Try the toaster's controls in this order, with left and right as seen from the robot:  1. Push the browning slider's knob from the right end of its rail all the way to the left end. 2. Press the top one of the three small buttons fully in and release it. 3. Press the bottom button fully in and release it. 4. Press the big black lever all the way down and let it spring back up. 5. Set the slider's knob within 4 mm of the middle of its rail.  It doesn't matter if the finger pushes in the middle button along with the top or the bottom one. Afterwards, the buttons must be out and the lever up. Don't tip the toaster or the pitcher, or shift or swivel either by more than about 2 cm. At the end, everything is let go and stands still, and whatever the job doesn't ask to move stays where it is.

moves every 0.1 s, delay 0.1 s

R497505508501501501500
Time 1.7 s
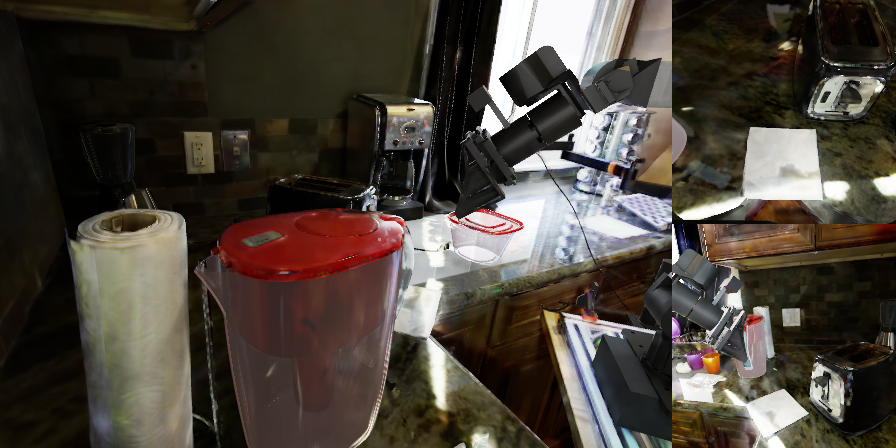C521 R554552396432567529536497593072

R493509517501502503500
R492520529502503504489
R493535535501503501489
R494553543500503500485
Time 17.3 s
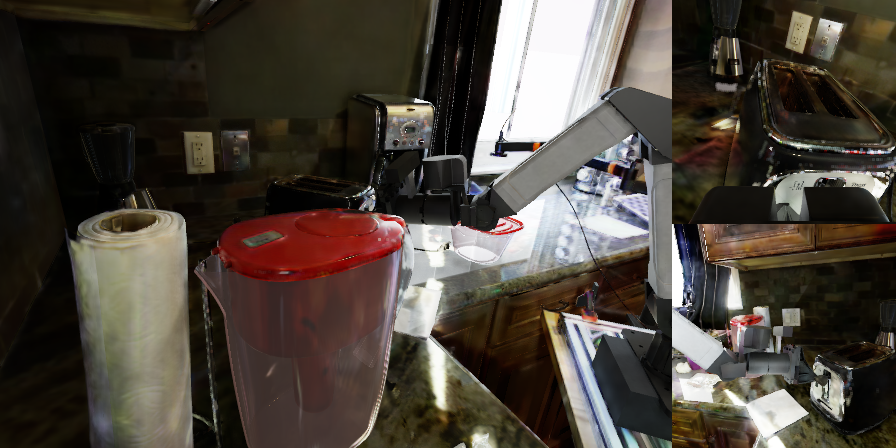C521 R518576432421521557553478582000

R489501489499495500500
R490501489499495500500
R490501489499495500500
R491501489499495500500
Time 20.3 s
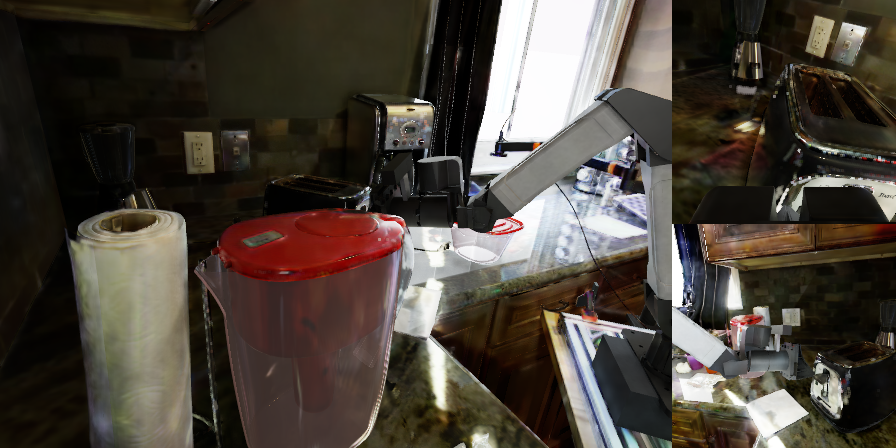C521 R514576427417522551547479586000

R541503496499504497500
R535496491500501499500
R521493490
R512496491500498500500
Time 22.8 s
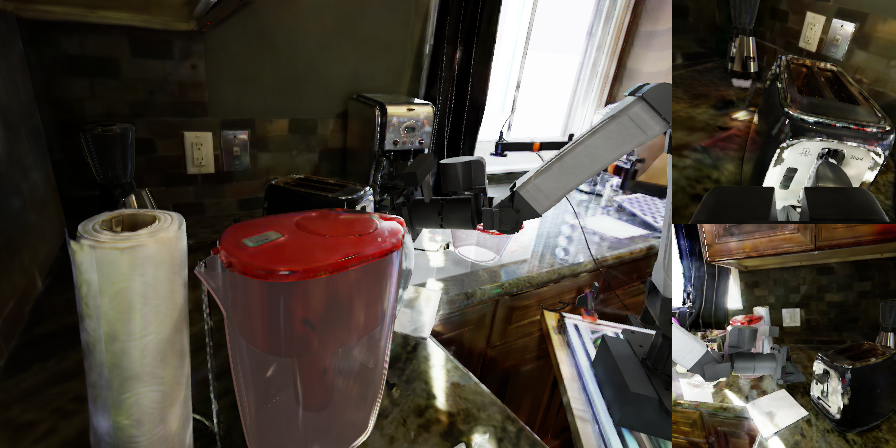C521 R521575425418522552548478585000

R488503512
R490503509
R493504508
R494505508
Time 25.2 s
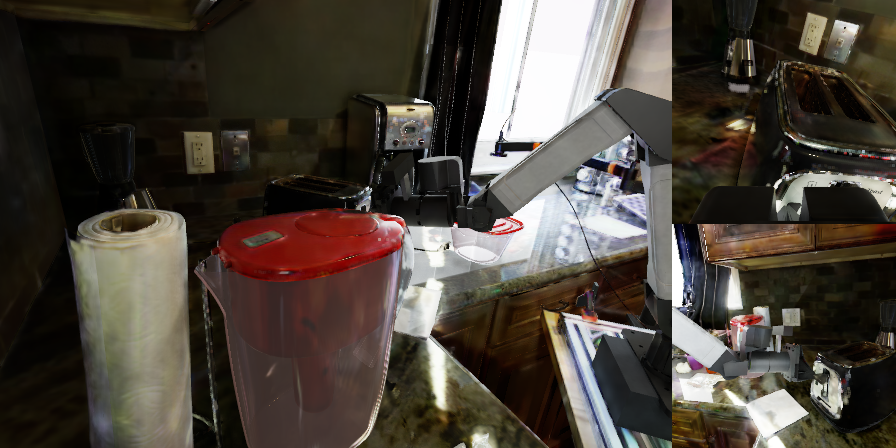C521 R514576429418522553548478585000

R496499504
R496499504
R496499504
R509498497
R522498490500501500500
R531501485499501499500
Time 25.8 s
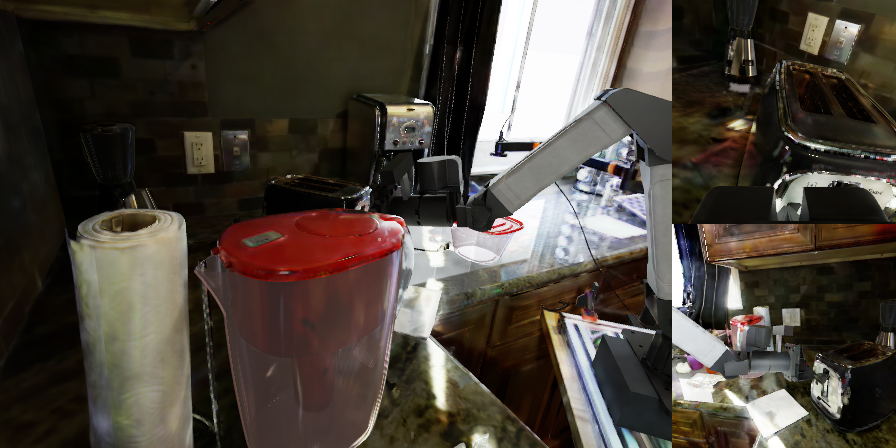C521 R515577428418522552548478585000

R536498482499501499500
R521495488500501500500
R508498494
R498505499500500500500
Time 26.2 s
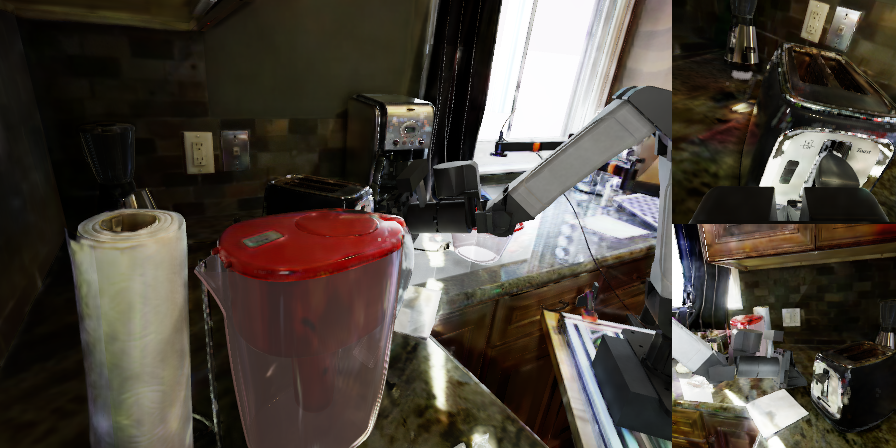C521 R522579425418526552547478585000

R493510501499500499500
R490511503
R487506504
R491498503
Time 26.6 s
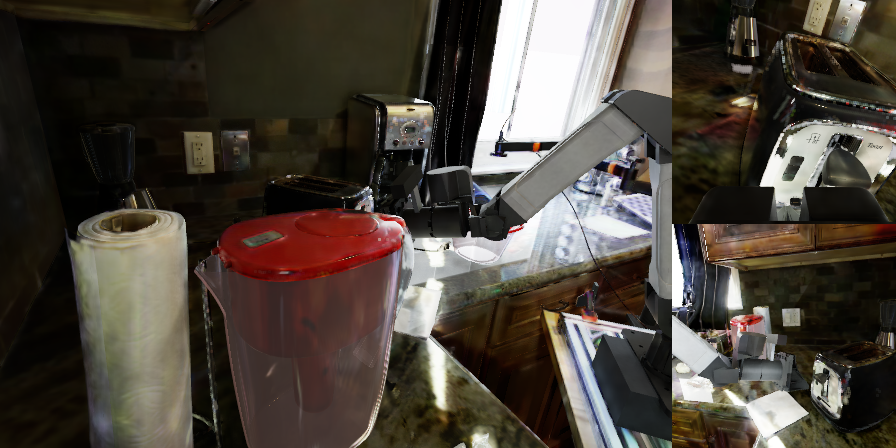C521 R520583426419528552547478586000

R495495501
R498496500
R498497500
R499497500
R499497500
R499498499
R499498499
R499498499
R499498499
R499498499
R499498500
hold
R494500490500498500500
R489502479500495500500
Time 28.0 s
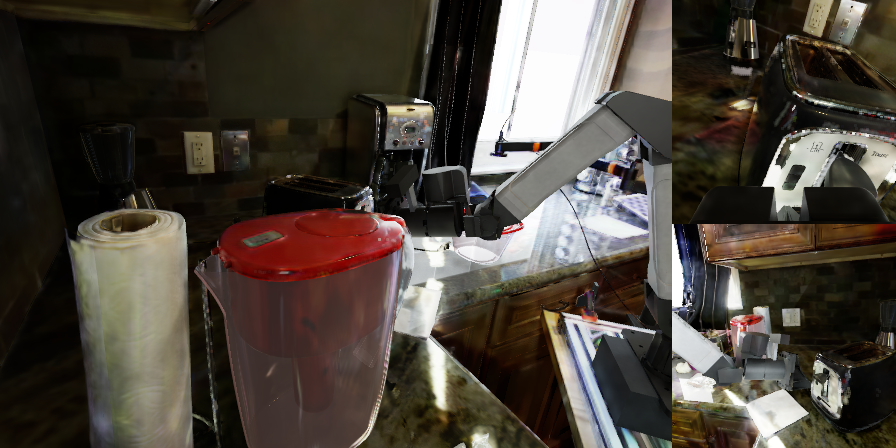C521 R518583426419527552547478585000

R479505470500493499500
R472509466500491499500
R468512479500494499500
R467514493500496499500
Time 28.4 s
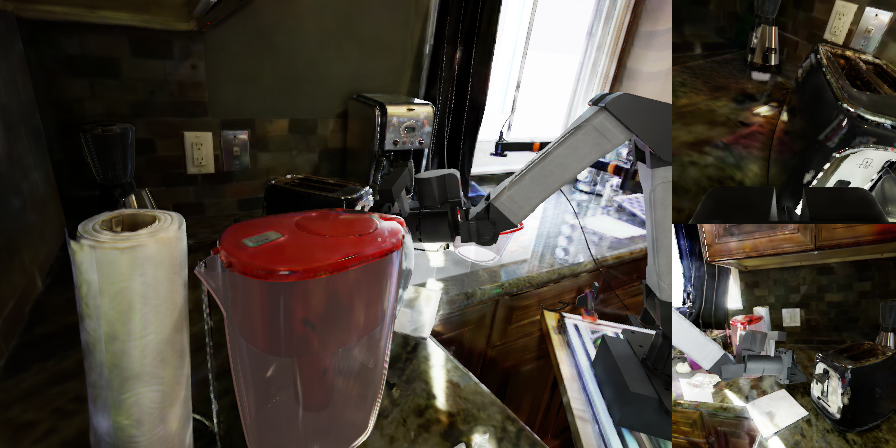C521 R510584417414527544539478589000

R471511506500499500500
R476509511500501501500
R487507511
R496505511500502499500
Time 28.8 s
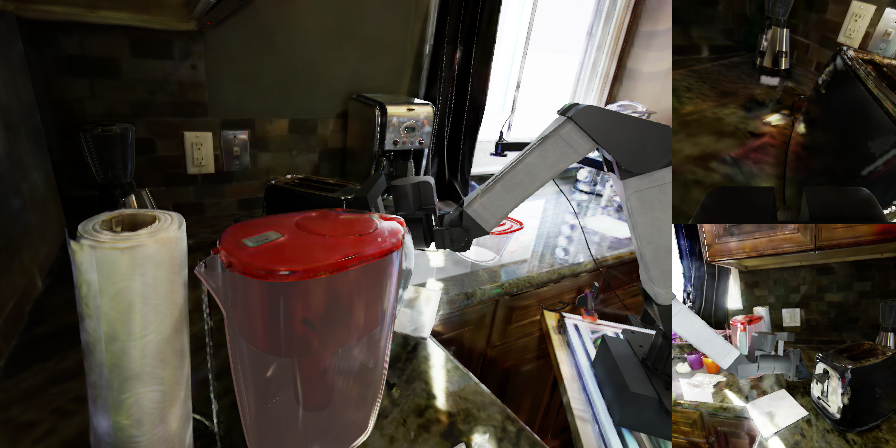C521 R501586418414525544539478589000

R503504511
R507503514500503499500
R510505514499503499500
R510506512499503498500
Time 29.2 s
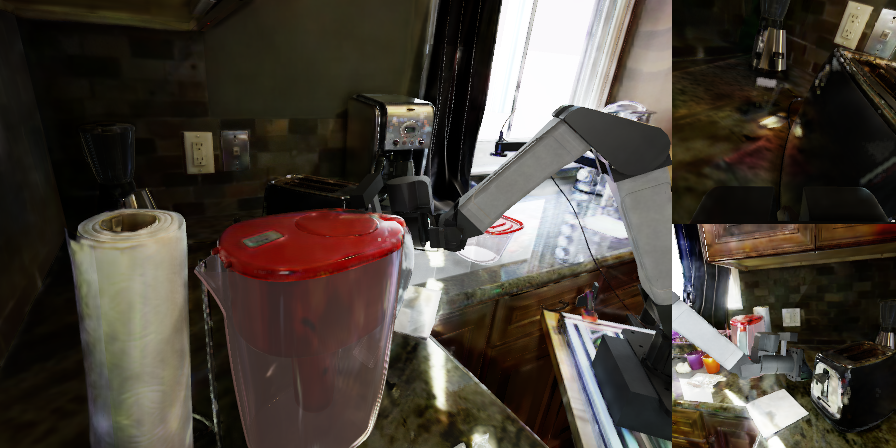C521 R500586421414525545540478589000

R508506507
R506506504
R505506503
R505506502
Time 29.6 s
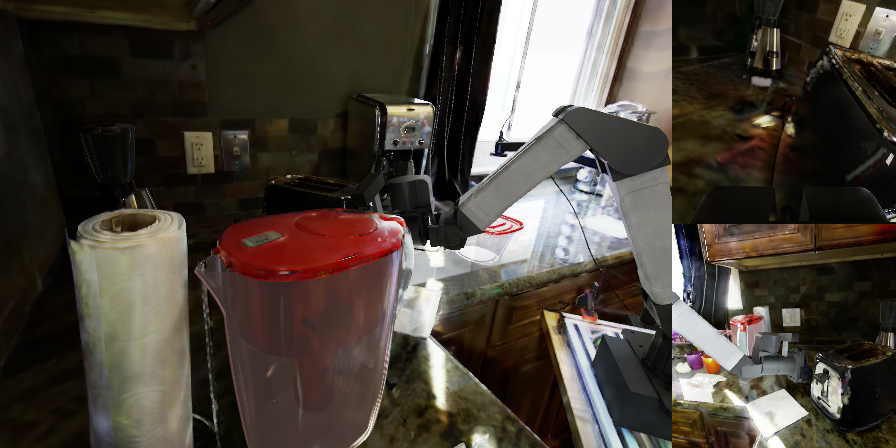C521 R501586423415525546542478588000

R505506502
R505505502
R505505502
R505505502
R504504502
R504504501
R504503501
R504504501
R504503501
R504503501
R503503501
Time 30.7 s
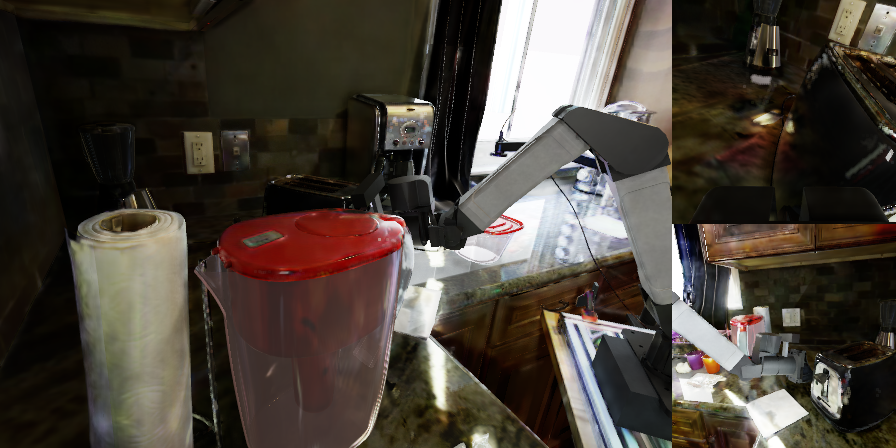C521 R502586423415526546541478588000

R502501502
R502499502
R502499502
R502499502
R502499502
R501499502
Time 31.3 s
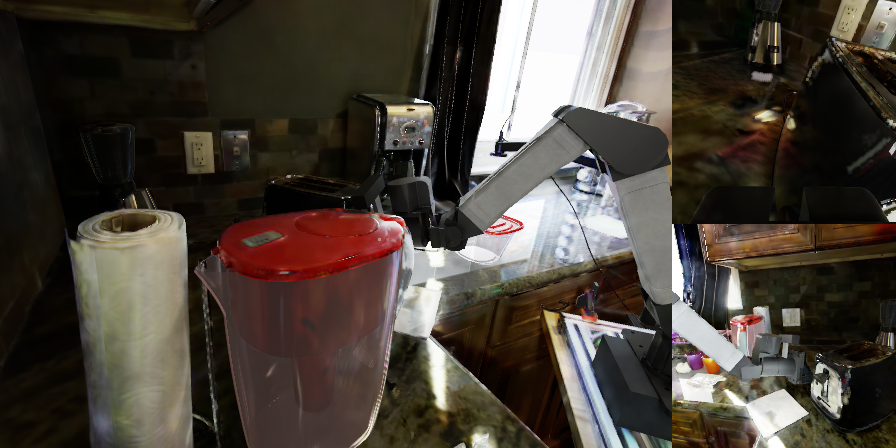C521 R502587422415527546541478589000

R501498502
R501498502
R501498502
R501498502
R503498505
R505498507501502500500
R506498509
R507498511501503500500
R506498511501503500500
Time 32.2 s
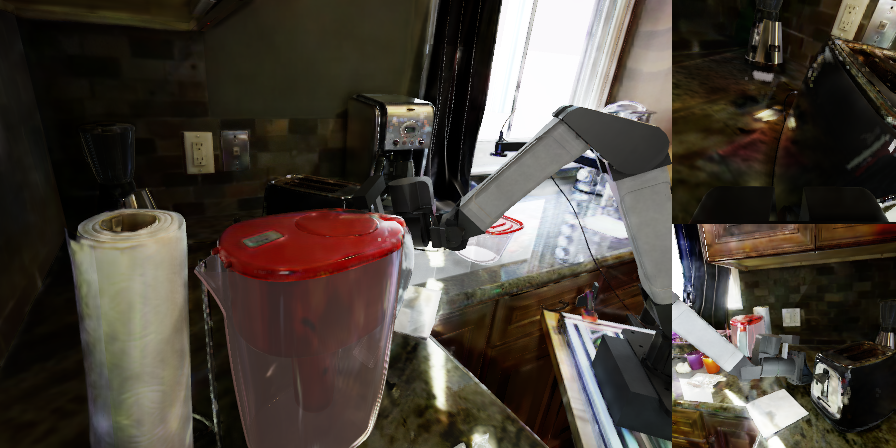C521 R502587422415527545540479589000

R506498510501504500500
R506498511501504500500
R506498511501504500500
R506498511501504500500
R506498511501504500500
R506498510501504500500
R505498510502504500500
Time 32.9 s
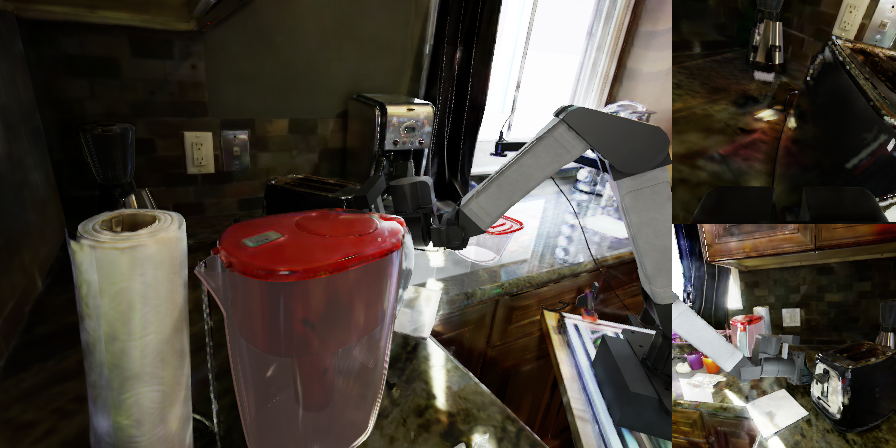C521 R503587422415527544540479589000

R504498510502504500500
R504498509502504500500
R504498509502504500500
R504498509502504500500
R504499509502504500500
R504498509502503500500
R503498508501503500500
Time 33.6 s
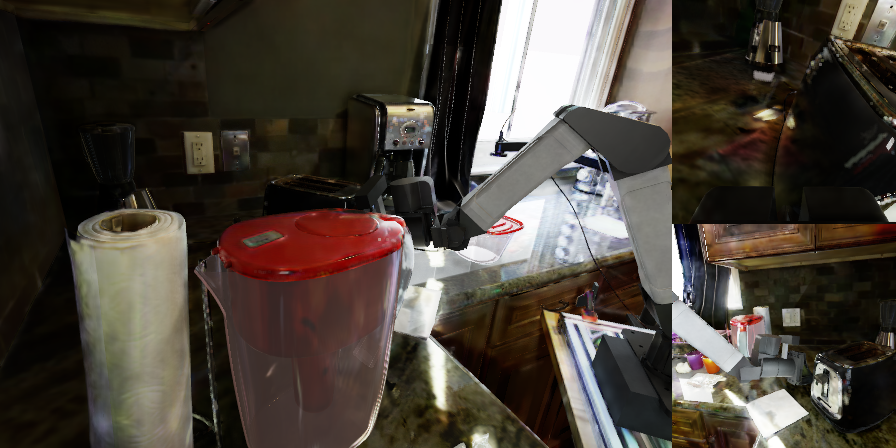C521 R503587422415527545540479589000

R503499508501503500500
R503498508501503500500
R503498508501503500500
R503498508501503500500
R503498508501503500500
R503498508501503500500
R503499507501503500500
R503499508501503500500
R503498508501503500500
R503498507501503500500
R504498510501503500500
R505498512501504500500
R506498514501504500500
R506498514501504499500
R505498513501504499500
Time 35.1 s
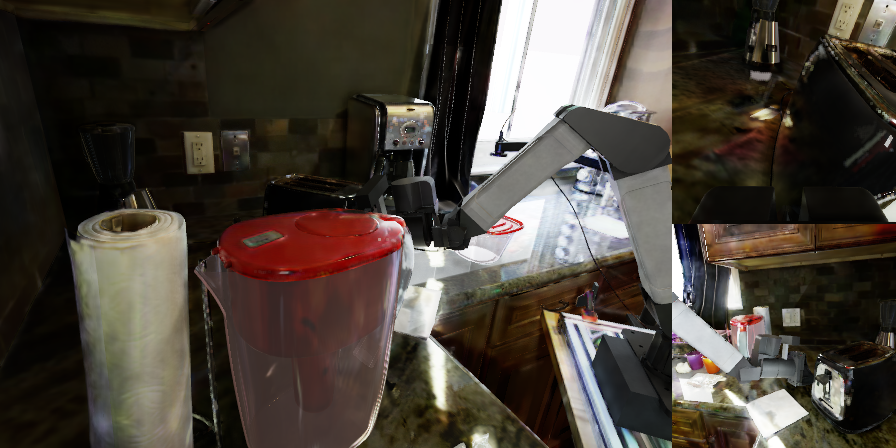C521 R504587424415527546542479588000

R504498510501503500500
R502498508
R501498506
R498498497501500500500
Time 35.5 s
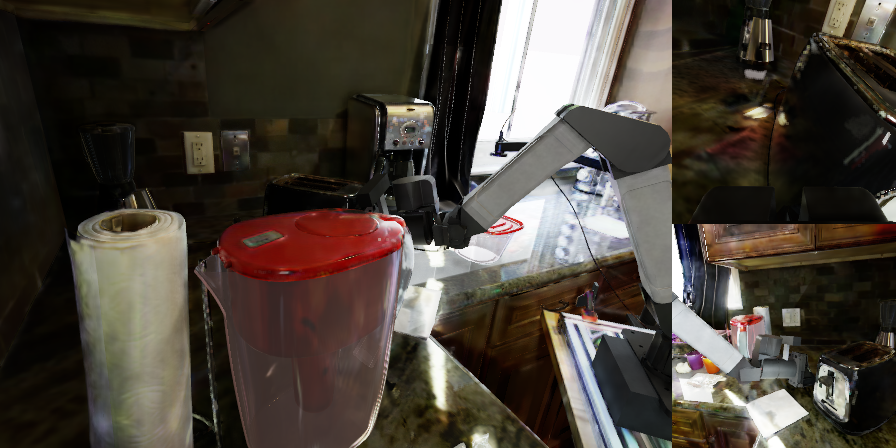C521 R505587425416527548543479588000

R496498488501498500500
R504495479501497499500
R511493469501495499500
R523487467500495499500
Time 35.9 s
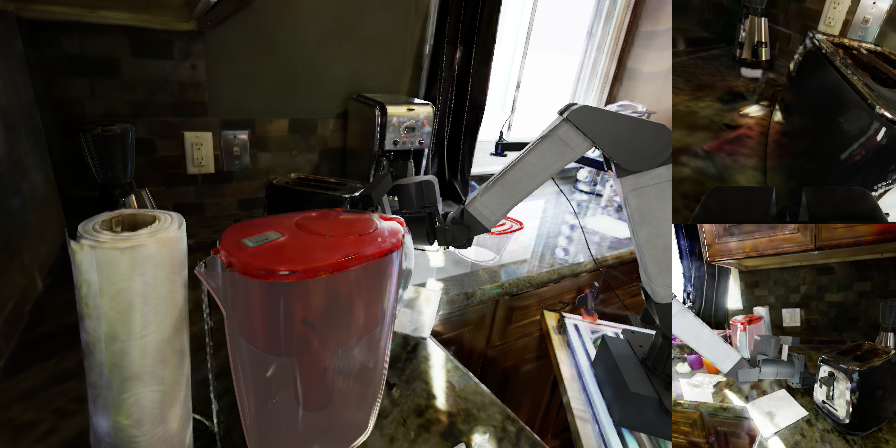C521 R508587426418528551546478586000

R525480464499492501500
R528473474499492505500
R529470484499493507500
R512481490498492506500
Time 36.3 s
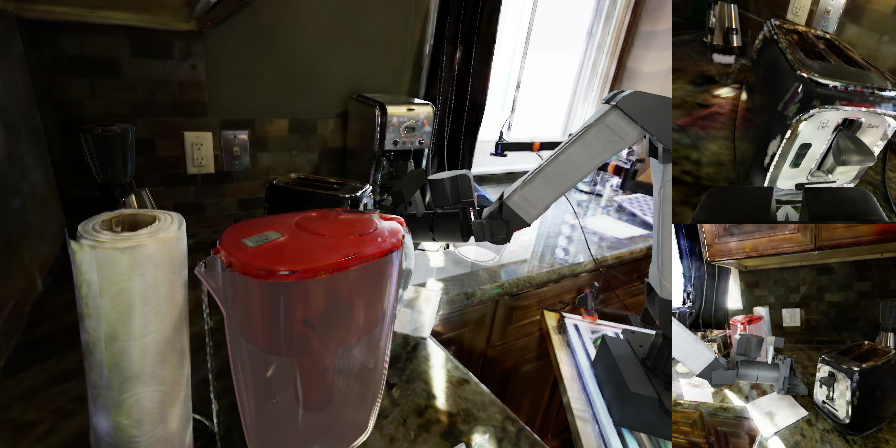C521 R530582429427528562556473578000

R492489489497490505500
R471499481496485504500
R461503476496483503500
R456505474495482503500
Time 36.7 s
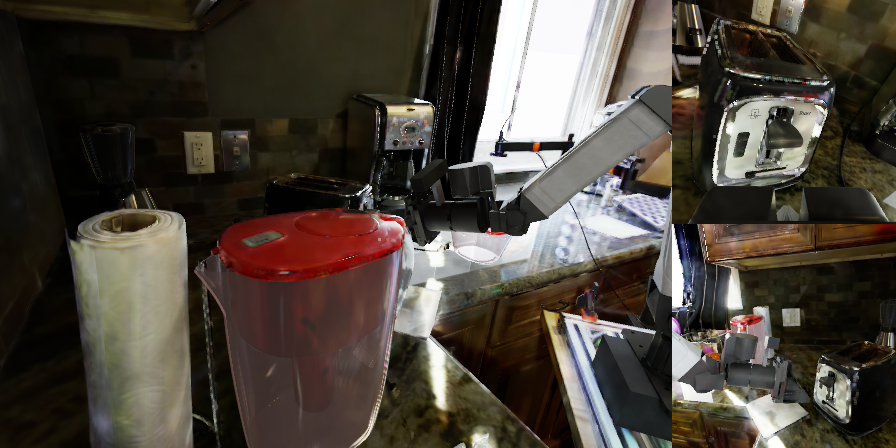C521 R536581436432527568563473573000

R453505473495481503500
R456502471496481504500
R458500469496481504500
R460500468496481504500
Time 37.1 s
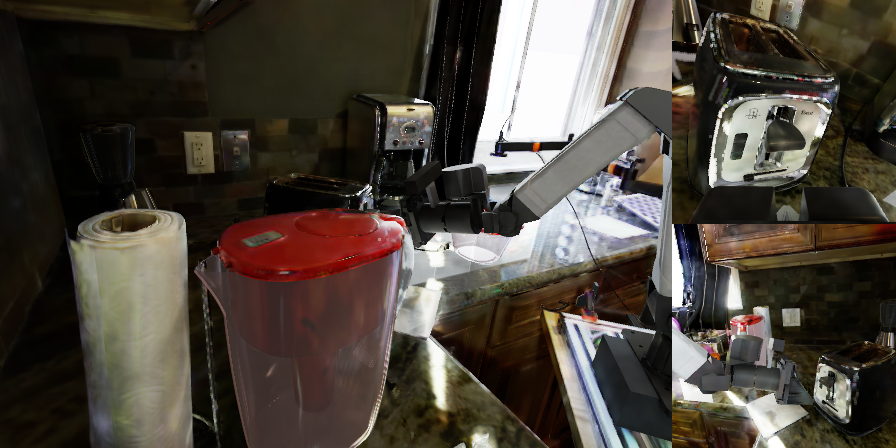C521 R535582437432528568562473573000

R460499468496481505500
R460499468496481505500
R460499468496481505500
R464498470496482504500
R471498472496484504500
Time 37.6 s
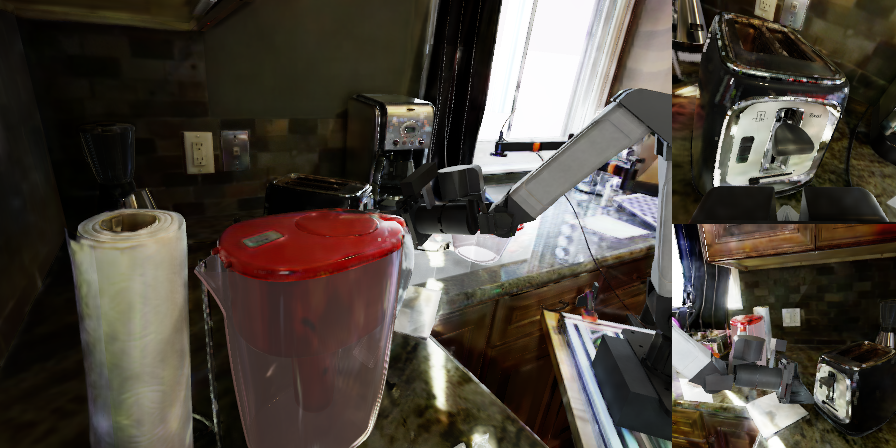C521 R531583436430528566560473575000

R479498479496487503500
R488501486497491502500
R492502490498493501500
R495502493498495501500
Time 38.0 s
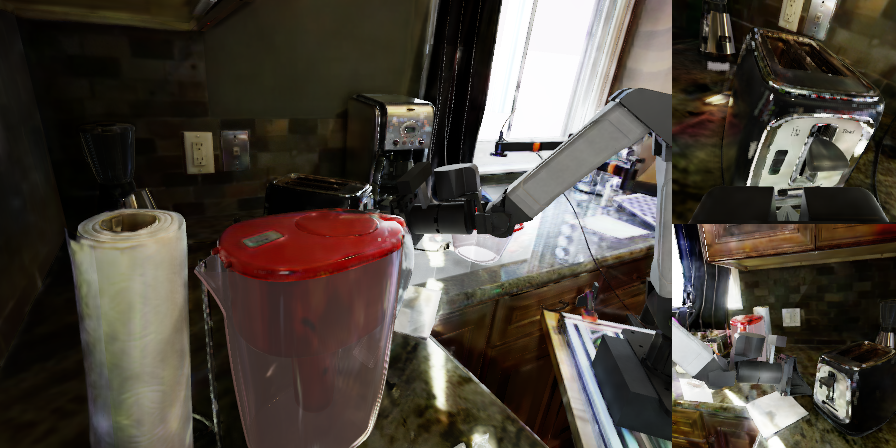C521 R526582431423527558553476581000

R497501495499497500500
R499500498
hold
hold
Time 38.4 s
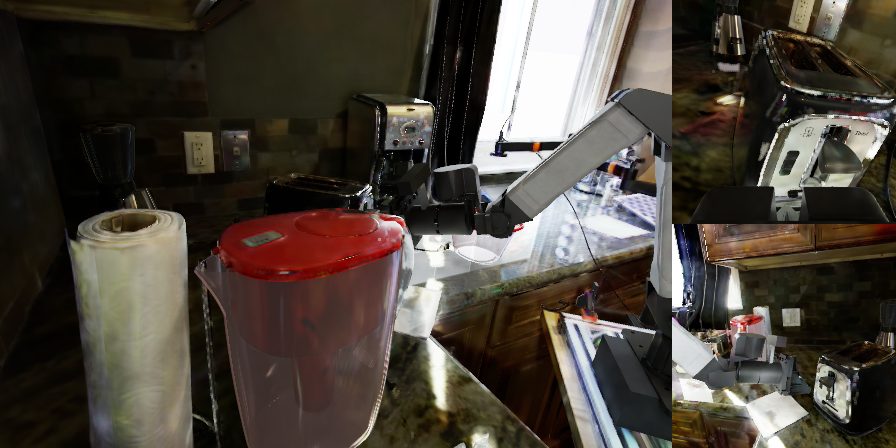C521 R525582429422528555551478583000

hold
R495500504
R488501508501501501500
R484502511
R484503511
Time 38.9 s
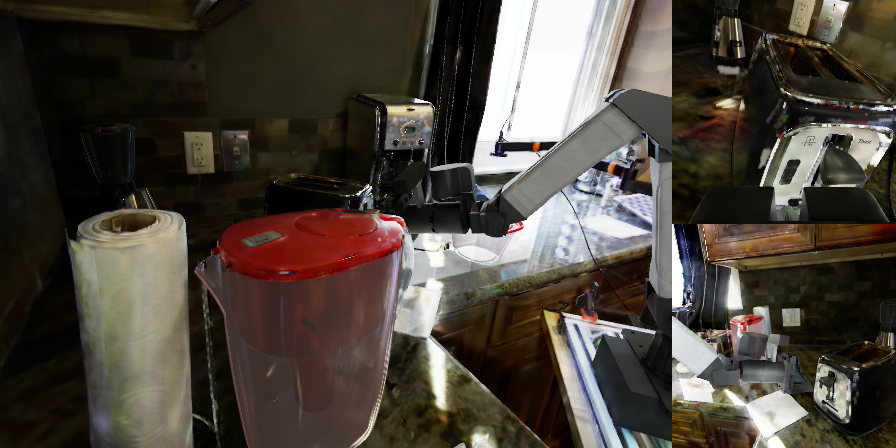C521 R522582431421527555551478583000

R486501510
R488499509501501501500
R493501507
R496503505
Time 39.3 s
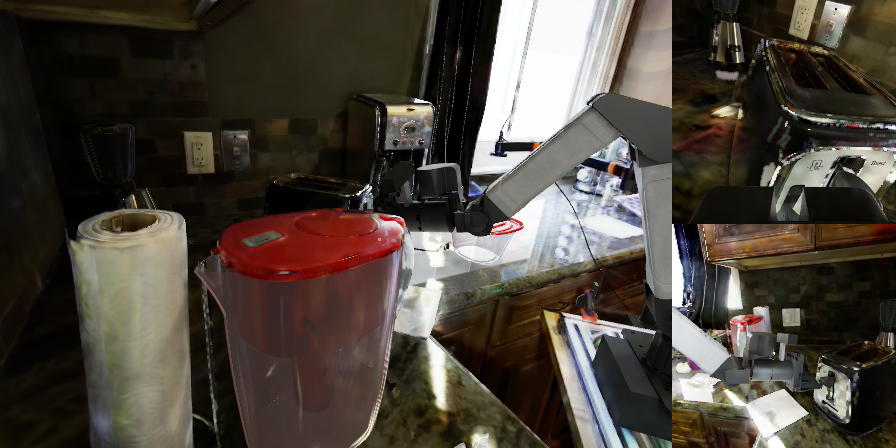C521 R517582433421525556551478583000

R497503505
R496503506
R496503506
R496503506
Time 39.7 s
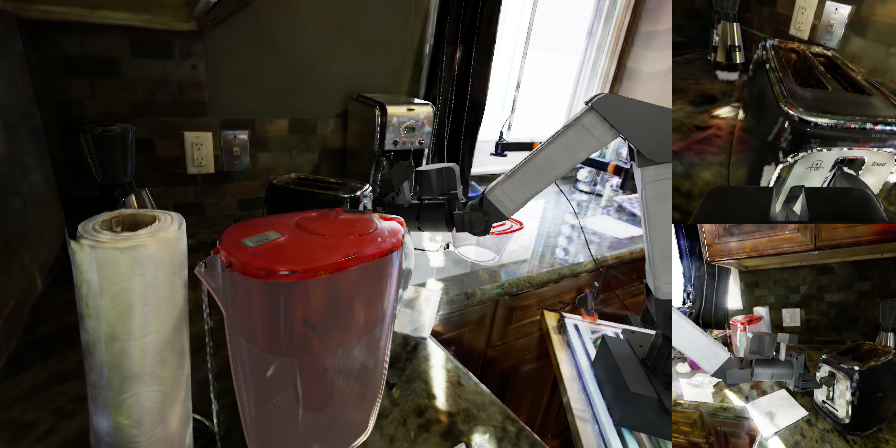C521 R517582433421525556551478583000

R498503506
R498503506
R511503498
R524503490499501498500
R536498487
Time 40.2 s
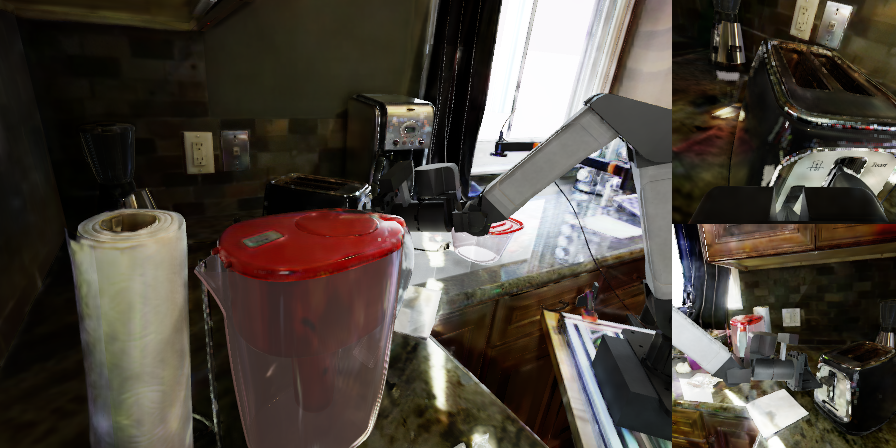C521 R517582433421526555551478583000

R543488486500502500500
R530463493504502506500
R519450499506502510500
R511447507506503511500
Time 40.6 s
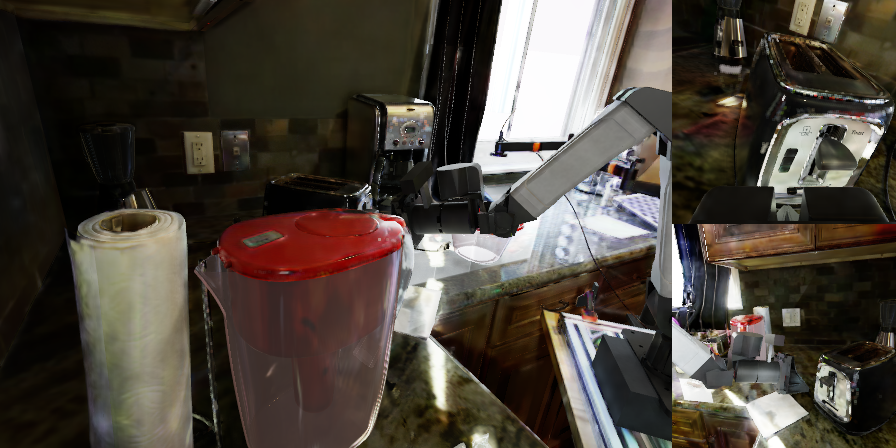C521 R526576429420523556551478583000

R509450512506504510500
R505462522505505508500
R500467530504507507500
R497479531503506505500
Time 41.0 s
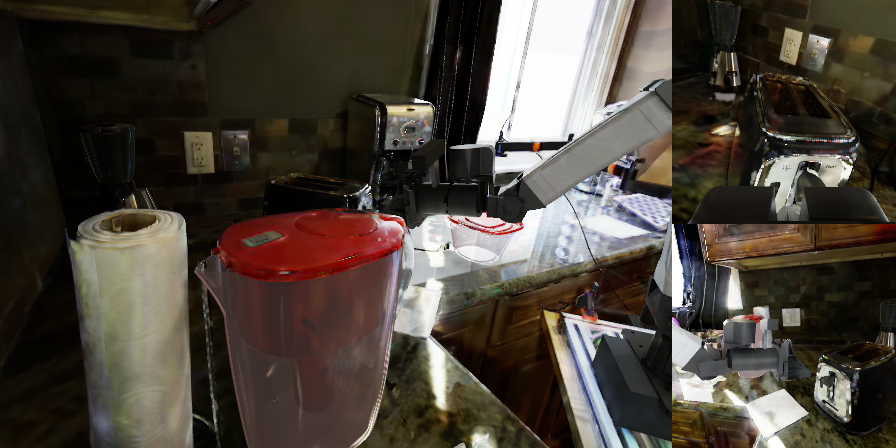C521 R526567432420515558555479581000

R495496528501505501500
R498513520499504498500
R501517514498503497500
R503508510499503498500
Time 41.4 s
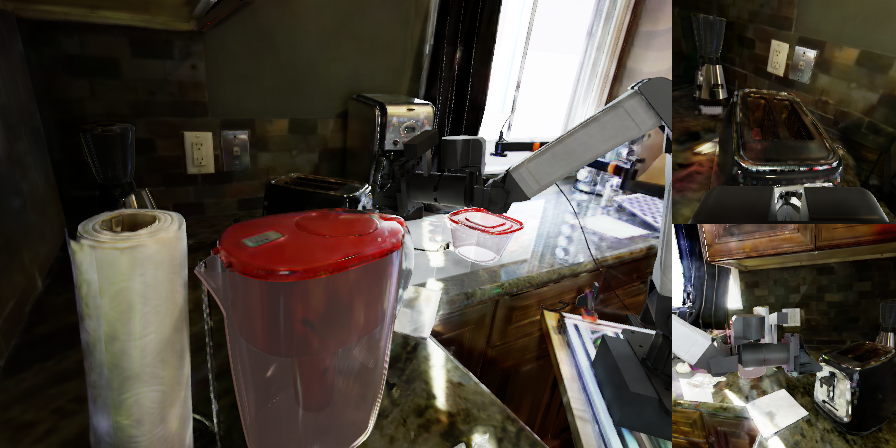C521 R523564438422513561558479579000

R504500509
R504497508
R505499508
R505500507
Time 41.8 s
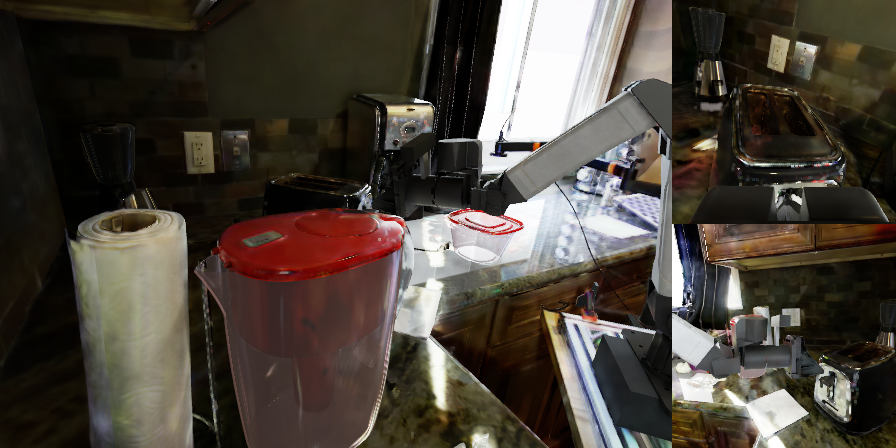C521 R523565439422513561558479579000

R505500507
R505500506
R503500505
R502500503
hold
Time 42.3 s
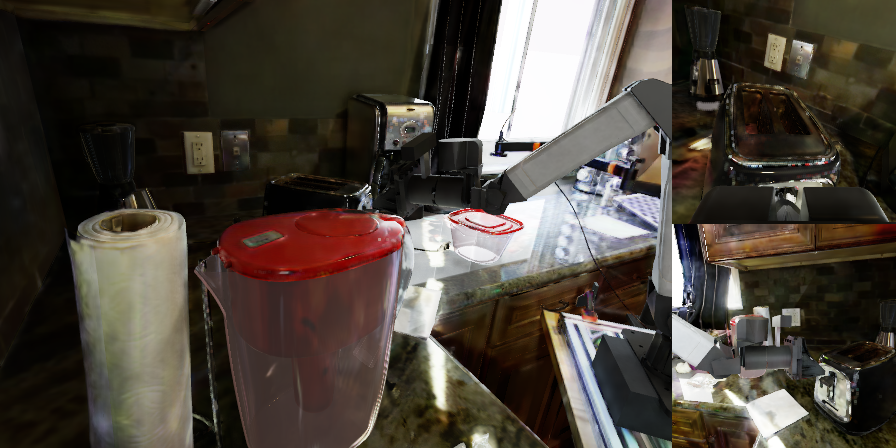C521 R523565440423514562559479578000

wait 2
R499509500499500498500
R497518499498499497500
R497529499497499495500
R498536498496499493500
R499536498496499493500
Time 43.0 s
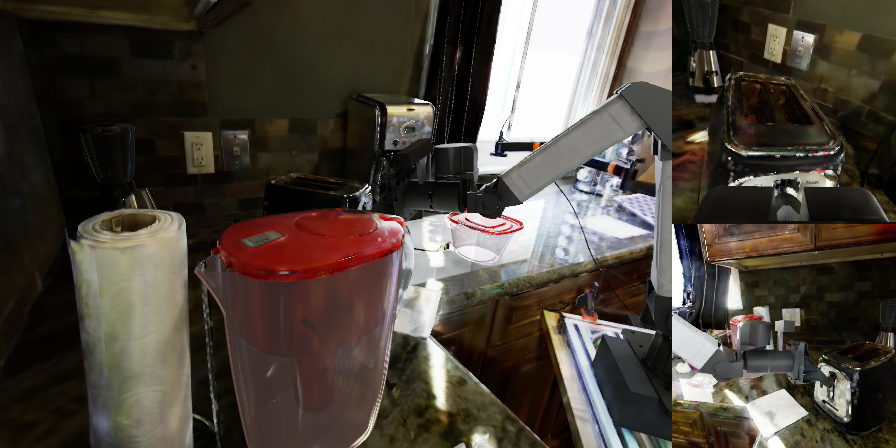C521 R523570440423517562559479578000

R500542497495499492500
R501545497495499492500
R501544496495499492500
R502540496496499492500
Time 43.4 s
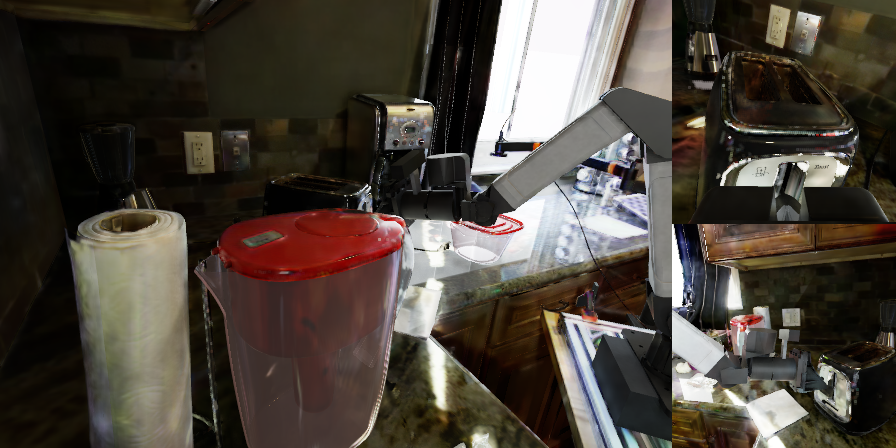C521 R523577441424522561558478579000

R502537496496499493500
R502530496497499494500
R502524496497499495500
R502519496498499496500
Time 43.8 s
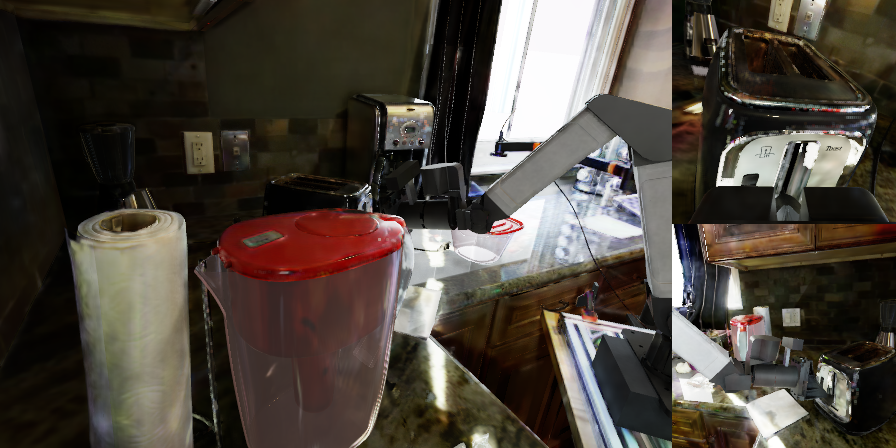C521 R522583441425526561557478579000

R502518496498499496500
R502518496498499496500
R502518496498499496500
R502517496498499496500
R502517496498499497500
R502517496498499497500
R503517496498499496500
R503517495498499496500
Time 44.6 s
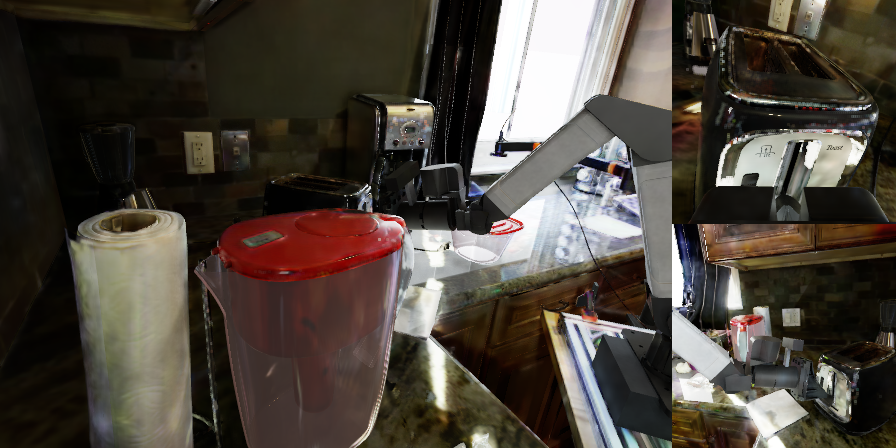C521 R522583441425526561557478579000

R503517496498500496500
R503517496498500496500
R503516496498499496500
R503516496498499496500
R503517496498499496500
R503495495500499500500
R504475495502500504500
R512464492503500506500
R520453489505500508500
R532464489503501505500
R539483492501503501500
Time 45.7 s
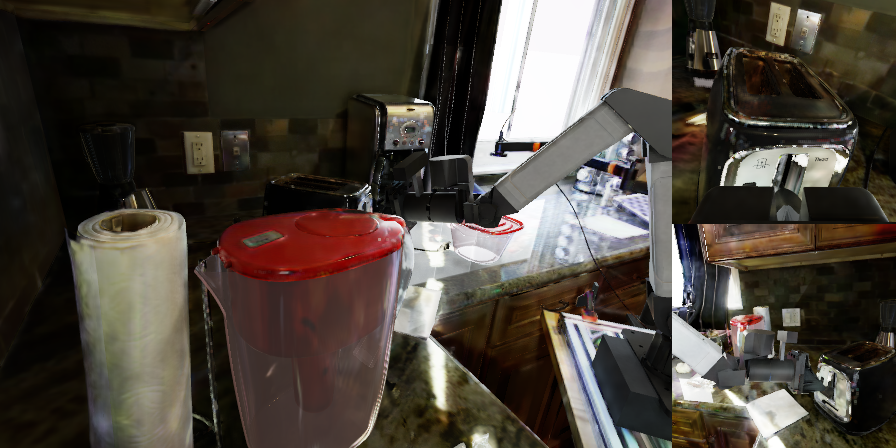C521 R525575440424521562558478579000

R530497495
R517491497
R507479498503500504500
R505476498503500505500
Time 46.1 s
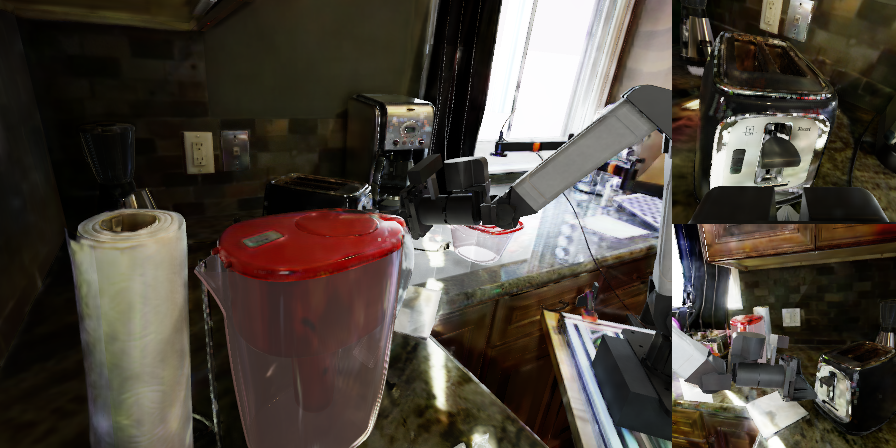C521 R532579439427526563559478578000

R505476498503500505500
R505476498503500505500
R504479499503500505500
R502486499502500503500
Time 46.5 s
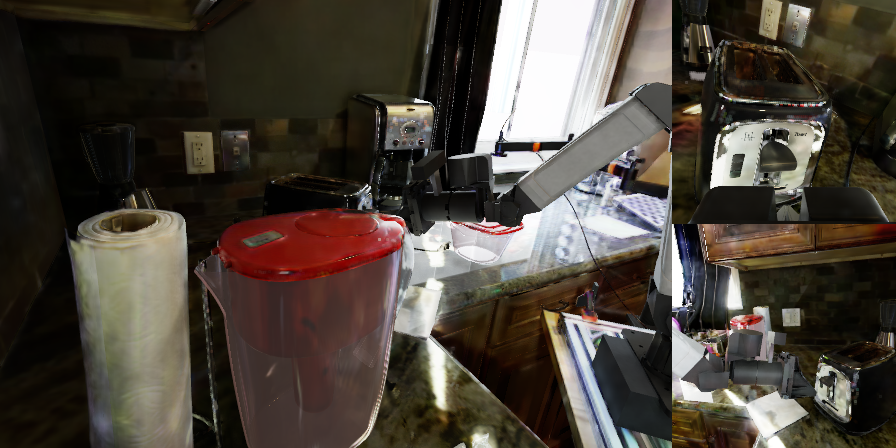C521 R533574438426522563560478577000

R501495499
hold
R504515502498501497528
R507530505496502494528
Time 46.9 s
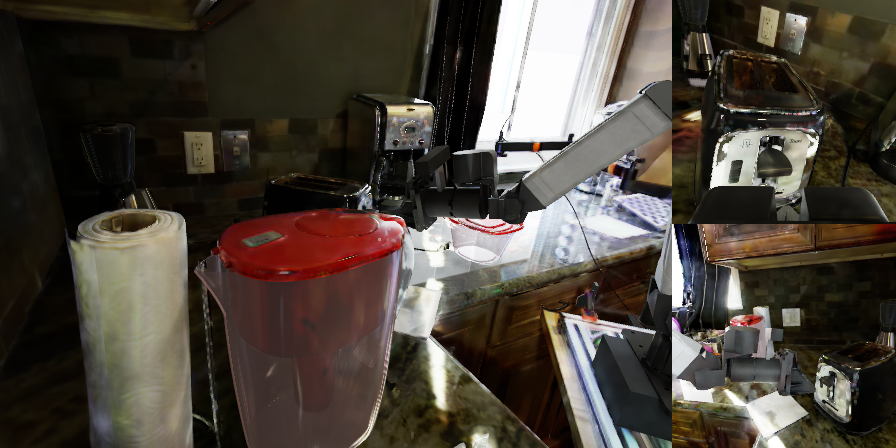C521 R534573438426522564560478577003

R500543504495501492521
R491554502494499490500
R482554496494497490500
R476540492495496493500
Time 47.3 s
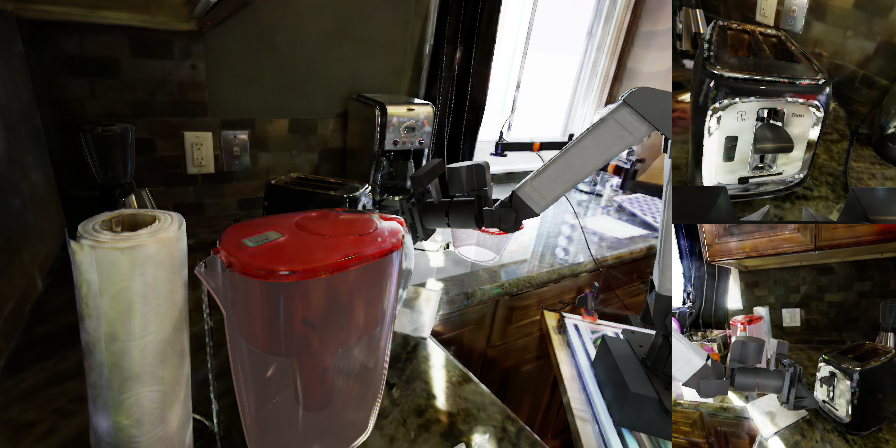C521 R535584439429530563559478577028

R470518494498495498500
R467506495500495500500
R471504497500496500500
R476507498500497500500
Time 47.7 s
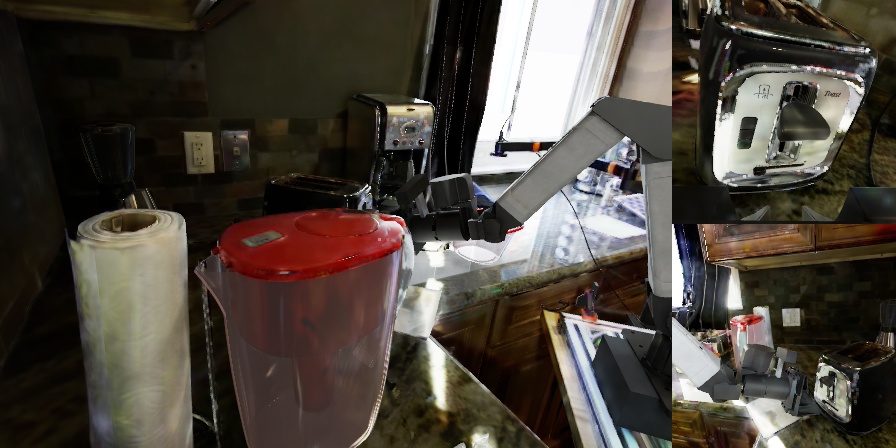C521 R529590438428533560556477580028

R481508498
R484509498
R486507498
R487506498
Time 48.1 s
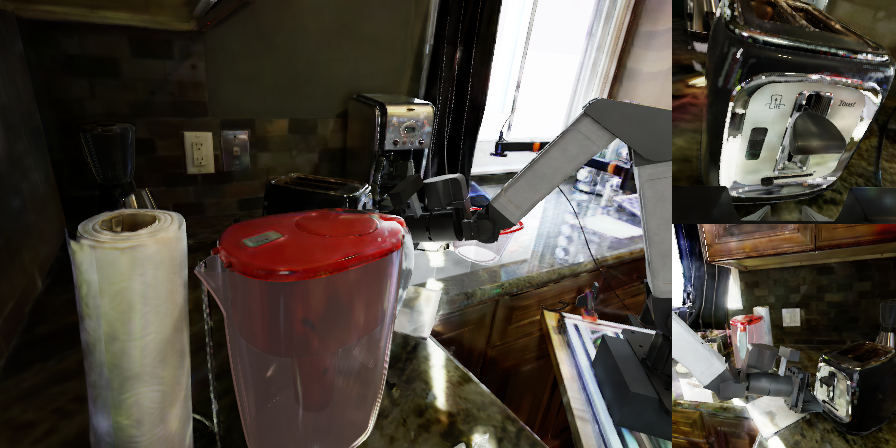C521 R527591438427533560555477580028

R488507498
R489507498
R489507498
R492506498
